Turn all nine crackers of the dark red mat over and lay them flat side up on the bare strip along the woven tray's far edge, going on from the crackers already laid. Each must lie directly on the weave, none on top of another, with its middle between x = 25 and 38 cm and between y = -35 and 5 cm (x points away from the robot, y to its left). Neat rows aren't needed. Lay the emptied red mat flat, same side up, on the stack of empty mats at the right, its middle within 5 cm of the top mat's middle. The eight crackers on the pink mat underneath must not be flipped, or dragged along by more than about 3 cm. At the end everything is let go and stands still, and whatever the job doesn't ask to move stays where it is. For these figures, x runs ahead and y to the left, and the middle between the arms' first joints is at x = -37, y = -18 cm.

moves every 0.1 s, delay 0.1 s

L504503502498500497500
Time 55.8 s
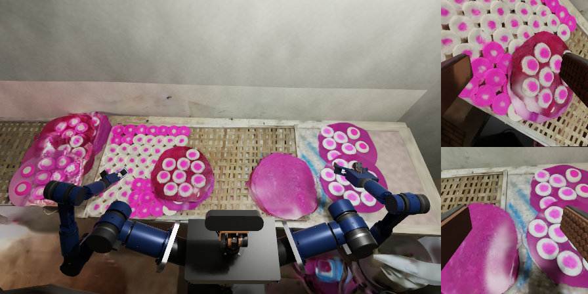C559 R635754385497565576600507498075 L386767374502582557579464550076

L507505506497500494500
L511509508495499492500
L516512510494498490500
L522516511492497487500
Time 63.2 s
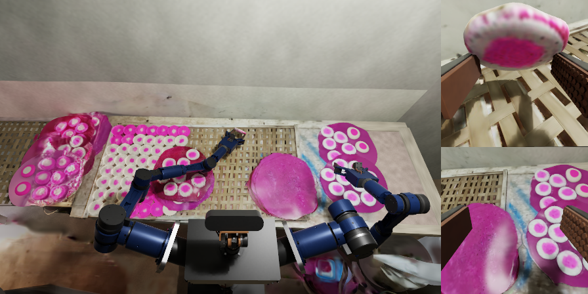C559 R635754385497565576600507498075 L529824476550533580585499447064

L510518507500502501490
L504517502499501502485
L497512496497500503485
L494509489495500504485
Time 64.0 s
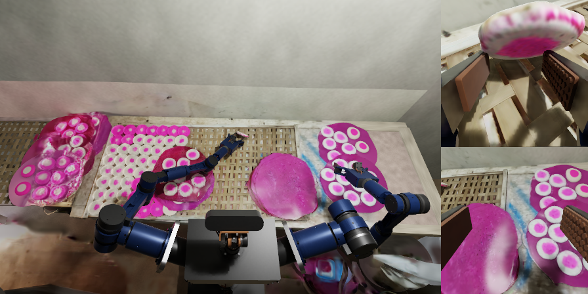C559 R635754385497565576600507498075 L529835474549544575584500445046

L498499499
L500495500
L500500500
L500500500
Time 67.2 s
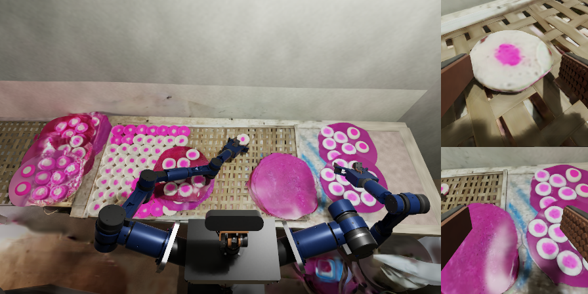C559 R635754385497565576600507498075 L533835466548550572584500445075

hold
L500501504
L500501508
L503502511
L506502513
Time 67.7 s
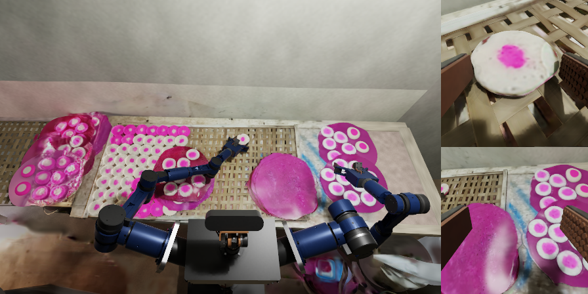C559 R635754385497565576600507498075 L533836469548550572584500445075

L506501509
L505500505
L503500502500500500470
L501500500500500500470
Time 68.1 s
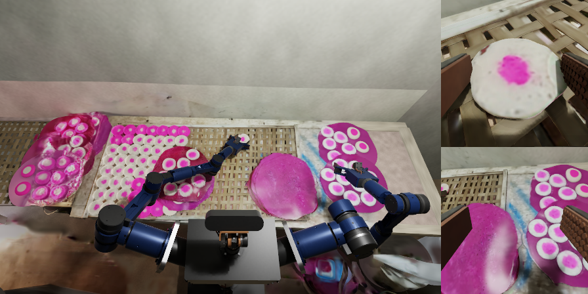C559 R635754385497565576600507498075 L535836472548550572584500445072

L500500500500500500477
L500500500500500500479
L500500500500500500479
L500500500500500500479
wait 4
L500497502
L500494503
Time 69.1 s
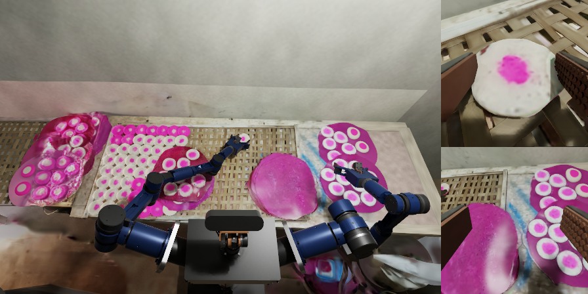C559 R635754385497565576600507498075 L536836472548550572584500445068

L499495509
L498496515
L498499517
L499502516
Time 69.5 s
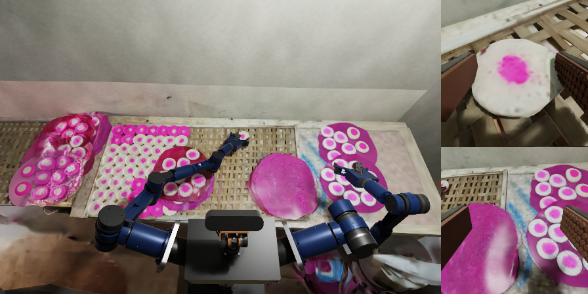C559 R635754385497565576600507498075 L535834477548550572584500445068

L500504509
L501505502
L501503499500500500514
L501501498500500500509
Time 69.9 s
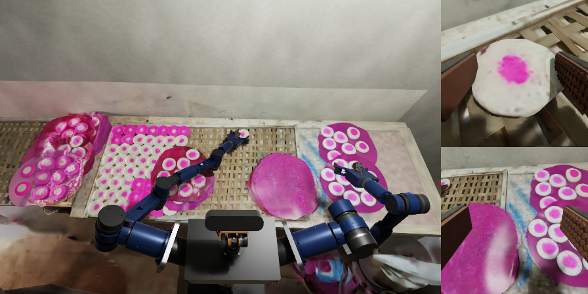C559 R635754385497565576600507498075 L535835480548550572584500445068

L499500501500500500508
hold
hold
hold
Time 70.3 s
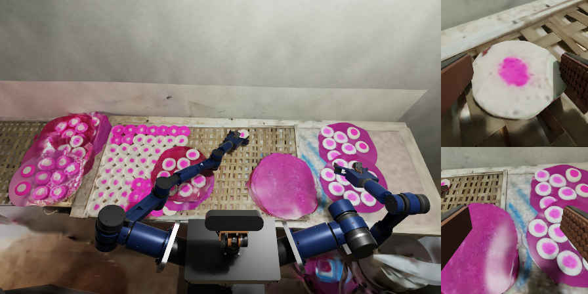C559 R635754385497565576600507498075 L535836480548550572584500445075

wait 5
L496499495
L492497490
L491492487
L488487487
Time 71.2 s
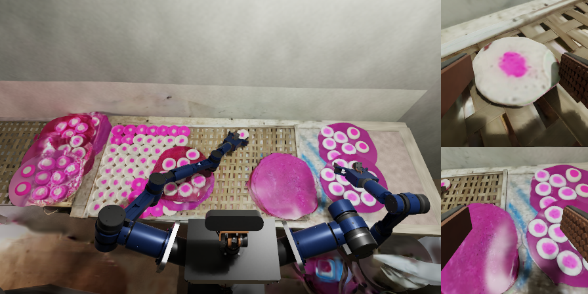C559 R635754385497565576600507498075 L533835477548550572584500445075

L480480485505505511500
L472475484510510522500
L464479483512515530500
L458484482514520537500
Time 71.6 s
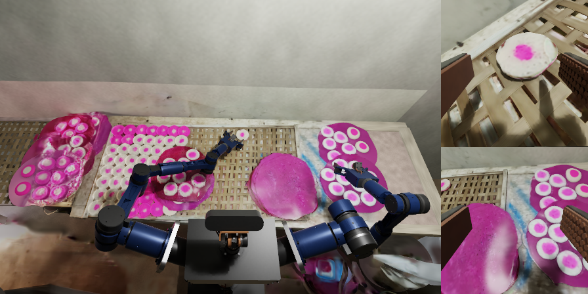C559 R635754385497565576600507498075 L523827470543554572573526437075

L457488482514522539500
L458490482513522539500
L459492482512524539500
L458493481511525539500
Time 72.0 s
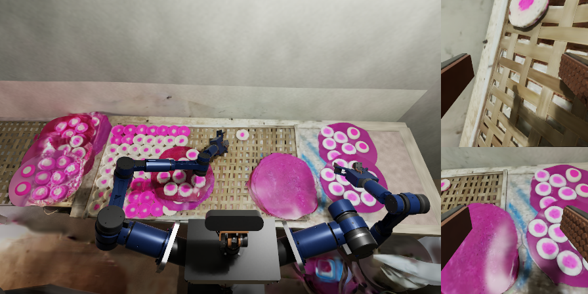C559 R635754385497565576600507498075 L505822462533562571518570431075

L456494482509526538500
L457495482507527538500
L458497483506528537500
L458498482505529537500
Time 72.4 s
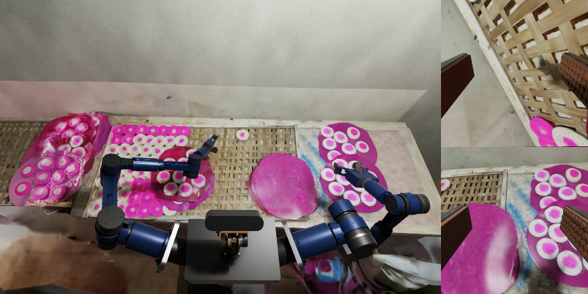C559 R635754385497565576600507498075 L487820453523570568447568449075

L457499483504530536500
L457500482503531536500
L460502484501530533500
L461504484500530531500
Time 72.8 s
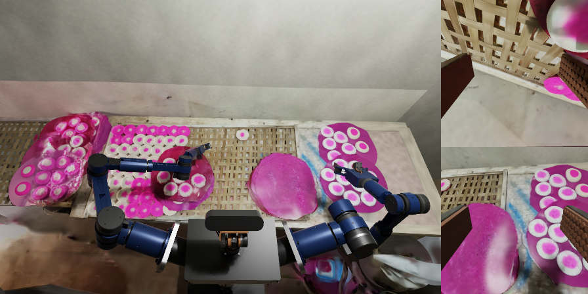C559 R635754385497565576600507498075 L469820445514576563404525490075

L467507488500524524500
L474512489499519519500
L486508494499510510500
L496503499
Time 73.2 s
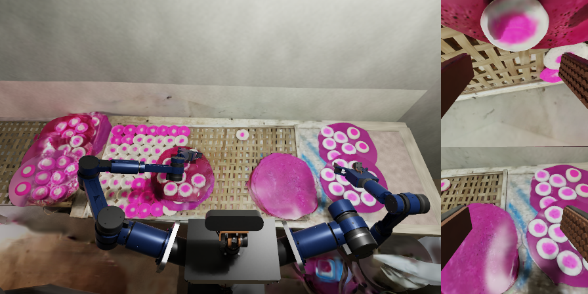C559 R635754385497565576600507498075 L457823440508580559403492524075

hold
hold
L501511504
L502522509
L502524508
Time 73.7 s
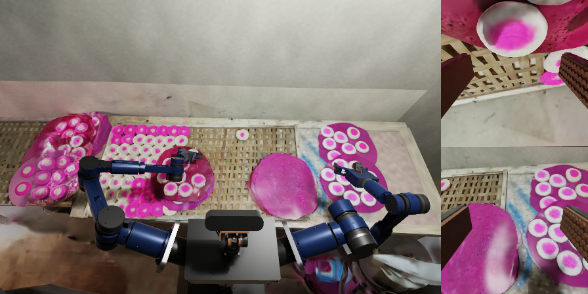C559 R635754385497565576600507498075 L456827441508580559404491525075

L502521507
L501516505
L500512503
L500505501500500500471
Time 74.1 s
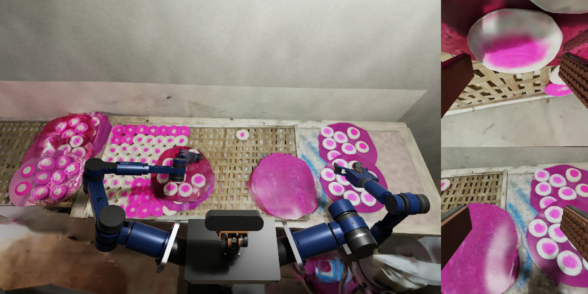C559 R635754385497565576600507498075 L457835444508581559404491525075

L500500499500500500471
L500499499500500500479
L500500499500500500482
L500501500500500500482
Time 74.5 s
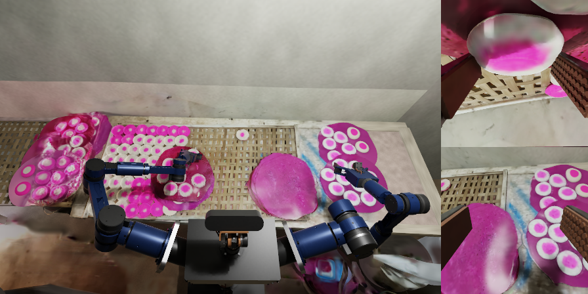C559 R635754385497565576600507498075 L457835444508580559404491525064

L499501500500500500482
L500500500
L500494500
L500489500
L500489500499490492490
L500491501498480485490
L500489501498472480490
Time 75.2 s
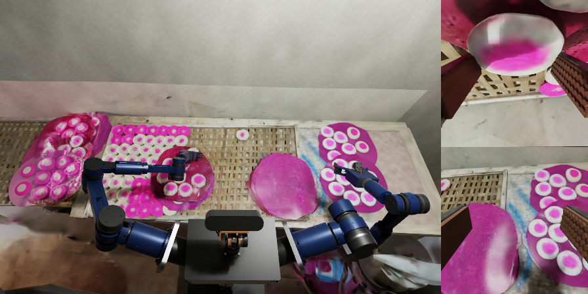C559 R635754385497565576600507498075 L457832444508581559401500514064

L502487501499466475490
L503487502499465472490
L503488503500464470490
L504487504501463469490
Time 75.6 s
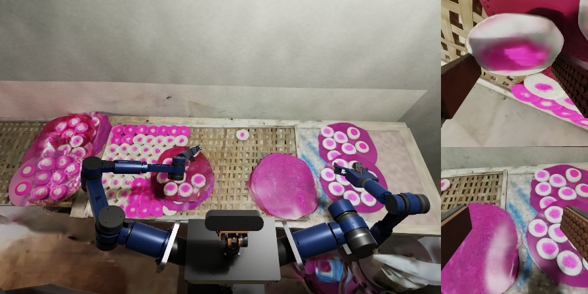C559 R635754385497565576600507498075 L458827445508579561416538462064

L506489504501464469490
L508489506502466468490
L510490507503466467490
L512492509503467465490
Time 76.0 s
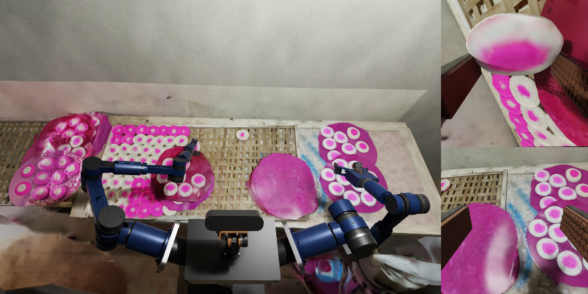C559 R635754385497565576600507498075 L460821447510572569476569431064

L516492510504469464490
L519493514505471462490
L525494517506473461490
L532497523505476460490
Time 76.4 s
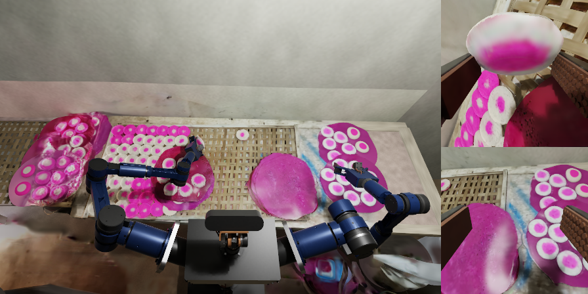C559 R635754385497565576600507498075 L468817453513560579550565442064

L541498528506479459490
L547501532506484464490
L551504534505489469490
L553508536504493475490
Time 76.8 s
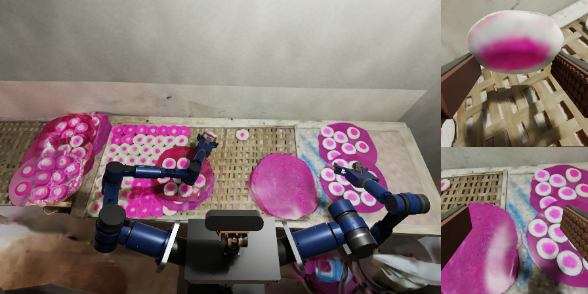C559 R635754385497565576600507498075 L486816467519544588592525468064

L554511535503497481490
L548513532502499488490
L540515528502500494490
L529518521501501496490
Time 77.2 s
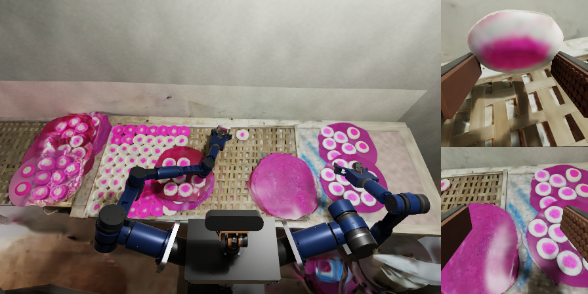C559 R635754385497565576600507498075 L506822482524535591596502474064

L519521513
L510519505
L504517500498500501490
L499513494495500502490
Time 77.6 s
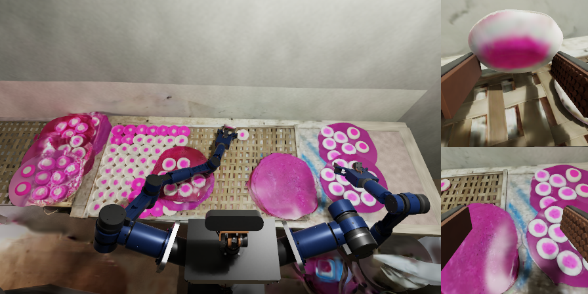C559 R635754385497565576600507498075 L513829487526534590596500473064

L498510488494501502490
L496509488494500501490
L495509490494500501490
L497508492495500501490
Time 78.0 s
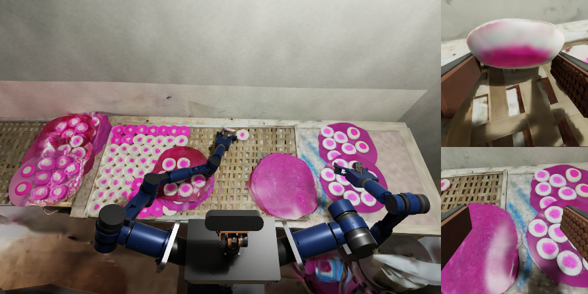C559 R635754385497565576600507498075 L512833484525542587596500473064

L497506496497500501490
L499500497
L499495499
L502497508
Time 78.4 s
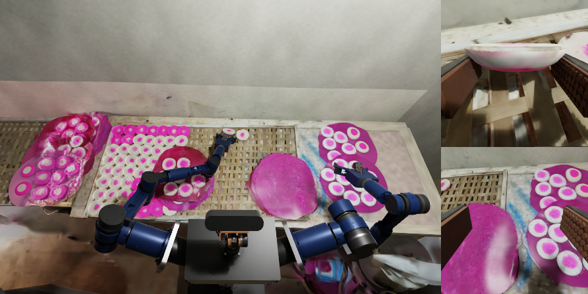C559 R635754385497565576600507498075 L511835481525546585596500472064

L505499516
L503500510500500500514
L502502501500500500513
L501502500500500500511
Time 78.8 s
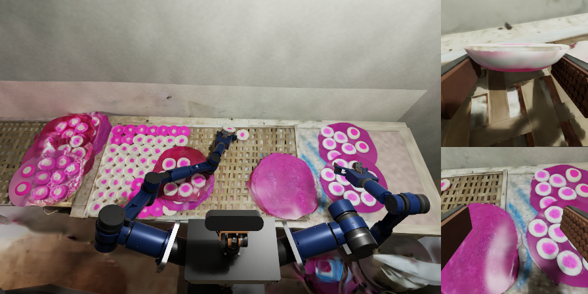C559 R635754385497565576600507498075 L512835485525546585596500472068

hold
hold
hold
L497499494
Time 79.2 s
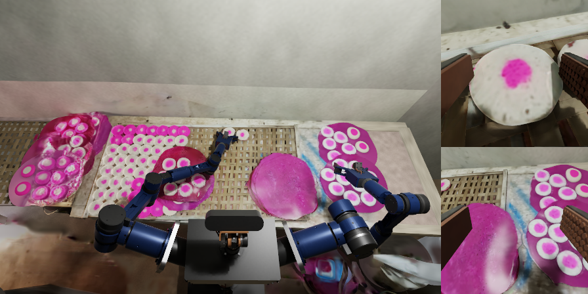C559 R635754385497565576600507498075 L513835485525546585596499472075

L495497489
L495492485
L493487484
L489481477502506511500
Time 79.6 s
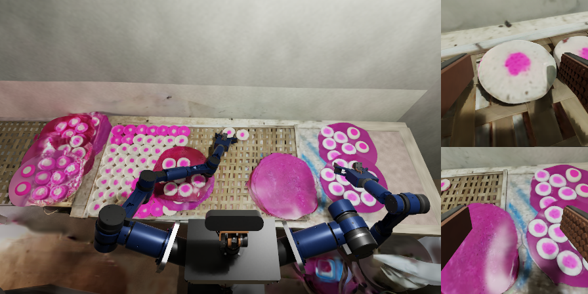C559 R635754385497565576600507498075 L511833480525546585596499472075

L485477471505512522500
L480481465506518531500
L477487460507522537500
L477490460508523538500
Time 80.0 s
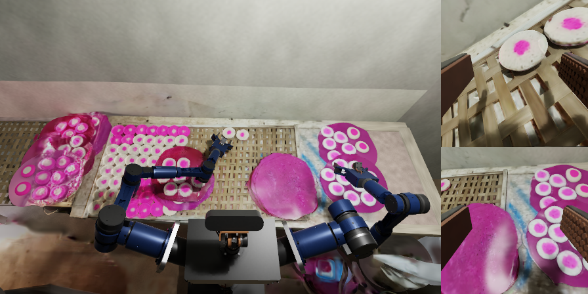C559 R635754385497565576600507498075 L504825466525549583580538454075

L476492459509524539500
L477494459509525539500
L476496459508526539500
L476497461508526538500
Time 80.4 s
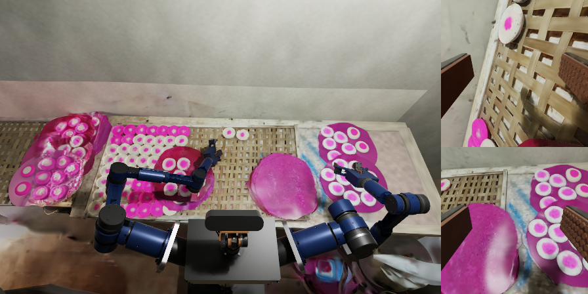C559 R635754385497565576600507498075 L494821448526553581521578441075

L477497459508526537500
L477499460508527537500
L477499459508528537500
L478500459508528536500
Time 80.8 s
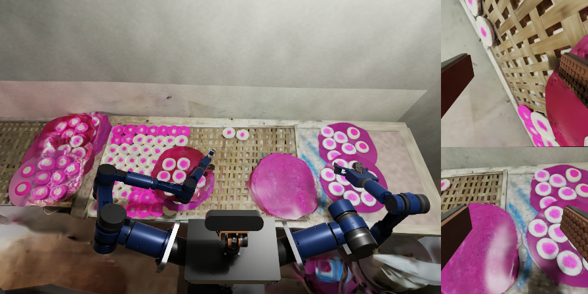C559 R635754385497565576600507498075 L484820430526559577450576459075

L476501460509528536500
L477502459508529536500
L477504459508529536500
L478505462508528533500
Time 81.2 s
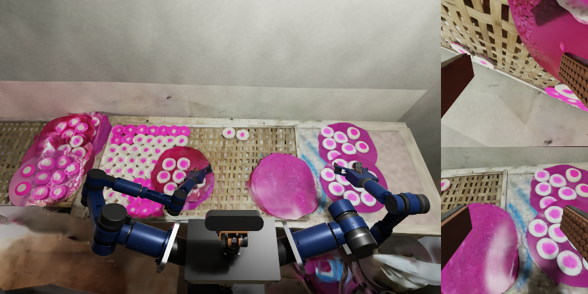C559 R635754385497565576600507498075 L475820412525563573407536501075

L479507463507527531500
L482511470505522525500
L487514477504517518500
L492509488502509510500
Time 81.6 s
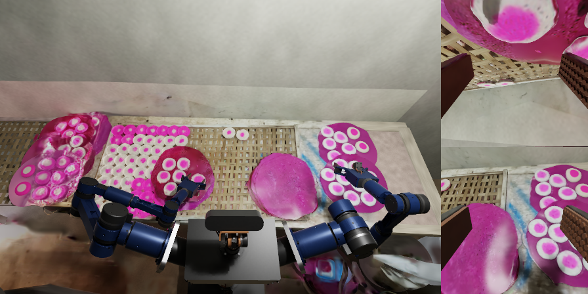C559 R635754385497565576600507498075 L467824398525566570408493539075

L497503496
hold
hold
hold
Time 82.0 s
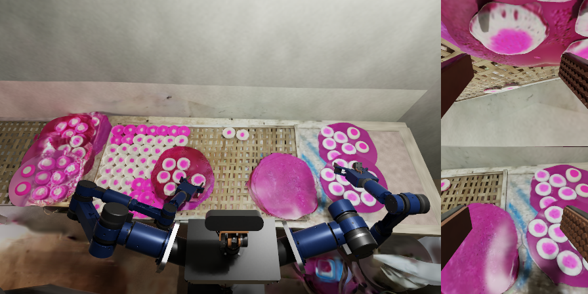C559 R635754385497565576600507498075 L465825396525567570411488543075

hold
L502510506
L504519511500501500500
L504519512
L503517511
L502513507
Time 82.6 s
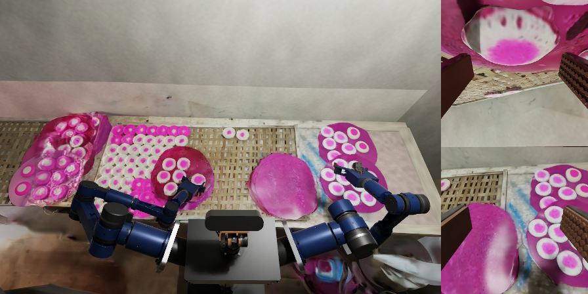C559 R635754385497565576600507498075 L467832400526567569411488544075

L501509503
L501505501500500499471
L500501499500500499470
L499500499500500500477
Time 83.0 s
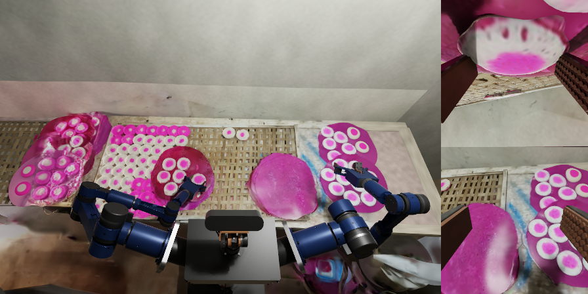C559 R635754385497565576600507498075 L468834402526567570411489545068

L499500500500500500479
L500500500500500500479
L500501500500500500479
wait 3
L500494500
L500489500
L500489501497491491490
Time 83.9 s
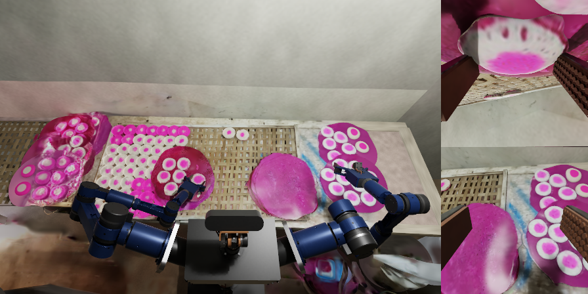C559 R635754385497565576600507498075 L468834401526567570411489544067

L501491501493483482490
L502490501491477475490
L502487502490471469490
L504487503490469466490
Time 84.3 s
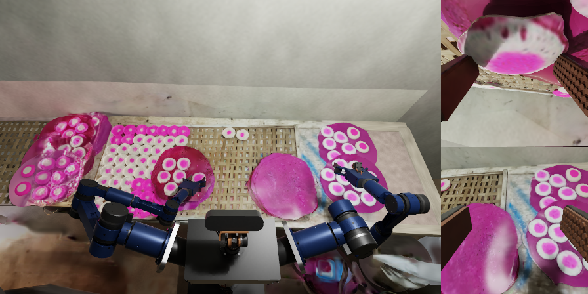C559 R635754385497565576600507498075 L468829402526567570404522515067

L505488504490469464490
L507488505490470463490
L509488507490470462490
L513488510490470461490
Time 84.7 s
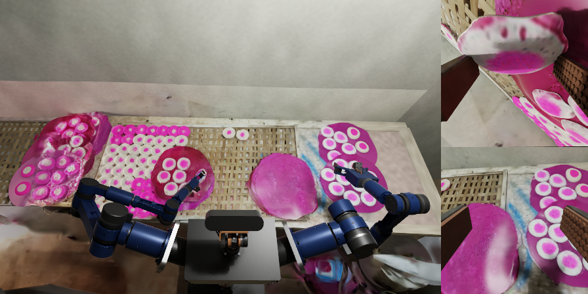C559 R635754385497565576600507498075 L470824404528563572437569464067

L516489511490472461490
L522490516491473460490
L526491519491474459490
L536491526491477457490
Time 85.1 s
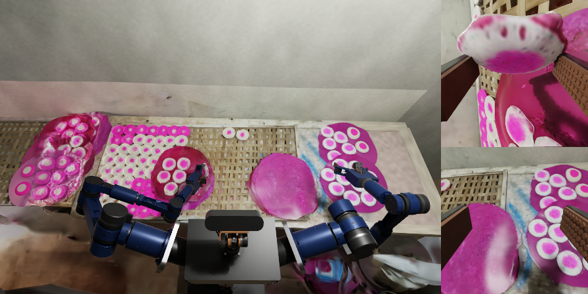C559 R635754385497565576600507498075 L478820410531556577509579439067

L543492532491478457490
L549493537492483462490
L555495539493488466490
L554497541494492472490
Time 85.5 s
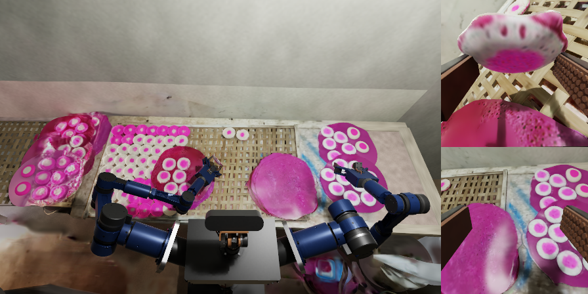C559 R635754385497565576600507498075 L496818424539545580569544442067

L554499539496495478490
L554499540497497482490
L555501539497500485490
L554503540497501488490
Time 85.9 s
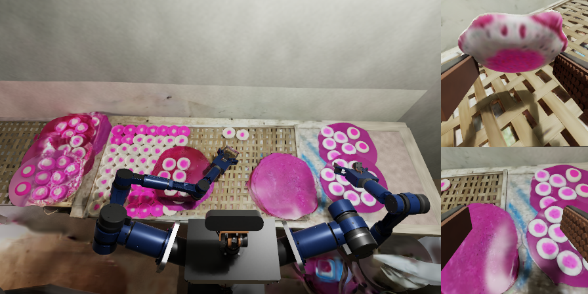C559 R635754385497565576600507498075 L519818442546537580583513446067

L552506540498501491490
L546509539499501495490
L545510532500503497490
L534514523500502498490
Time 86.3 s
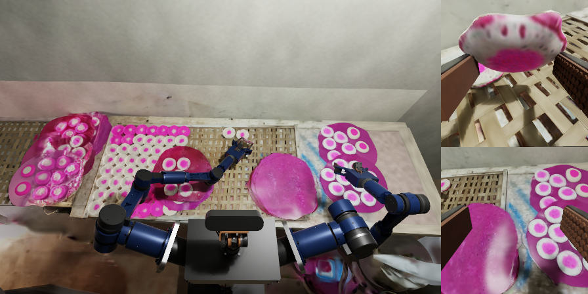C559 R635754385497565576600507498075 L540822459552534578583501444067

L521517516
L509517510500500501490
L504516500499501501490
L498513494497501502490
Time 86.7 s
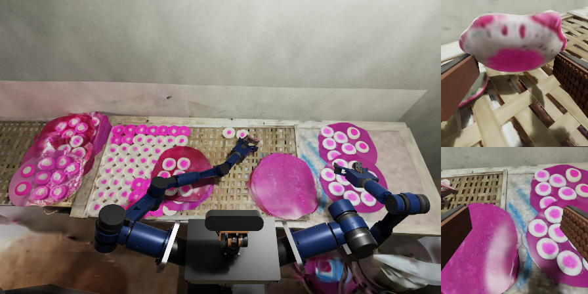C559 R635754385497565576600507498075 L548828465554534577582499443067

L494510490495500504490
L493509489494500504490
L493509490494500504490
L495507493496500503490
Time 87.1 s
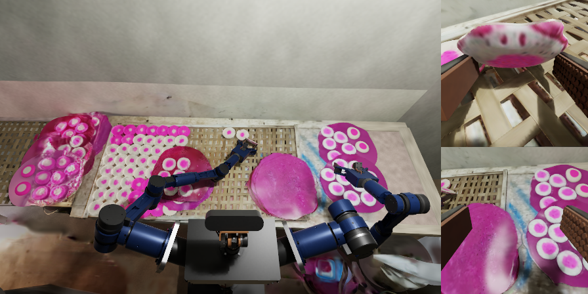C559 R635754385497565576600507498075 L546832462552542575582500443067

L497505496498500501490
L499500498
L500496499
L505497507
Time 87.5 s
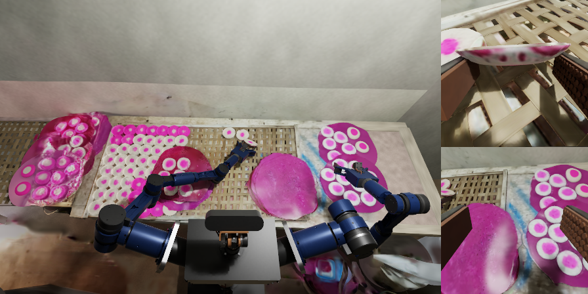C559 R635754385497565576600507498075 L545834460551545573582500443067

L511499516
L508500510500500500514
L503502501500500500510
L500501499500501500509
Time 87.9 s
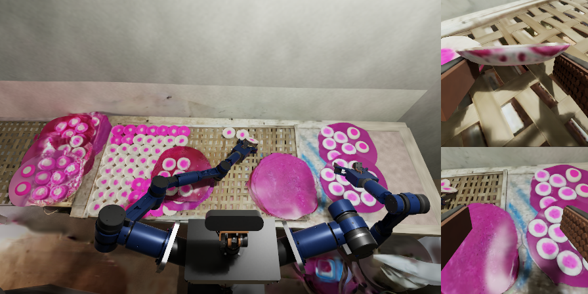C559 R635754385497565576600507498075 L547834464551545573582499443070

L500500500
hold
hold
hold
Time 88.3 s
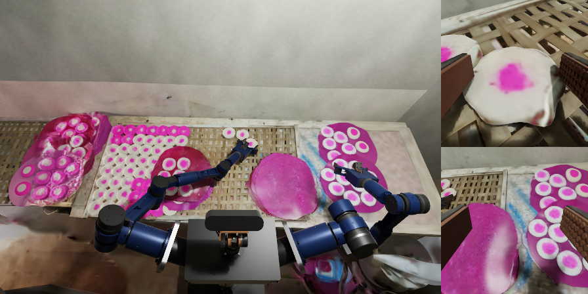C559 R635754385497565576600507498075 L548834463552546572582499442075

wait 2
L496499496
L492497491
L489492488
L488487487
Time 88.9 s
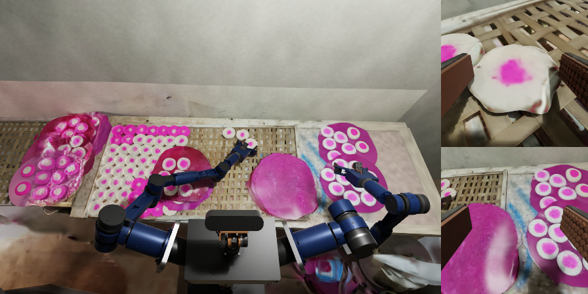C559 R635754385497565576600507498075 L546832461552545573582499442075

L477482486504503508500
L466479486508507516500
L452481485512511524500
L441485483515513530500
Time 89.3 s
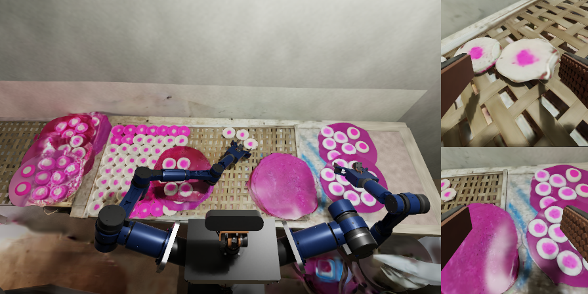C559 R635754385497565576600507498075 L534825454549548573575520437075

L438489482514515532500
L438492483513516533500
L436493484513517533500
L438494483513518533500
